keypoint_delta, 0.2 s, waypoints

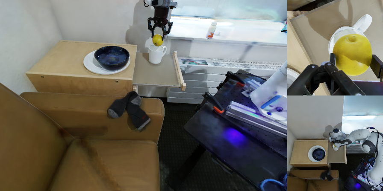R 104 346 811, -1 100 0, 91 1 -42, 58. Camera 468, 4 72 70, 100 -6 0

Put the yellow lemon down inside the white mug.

R499518500537501482463500517
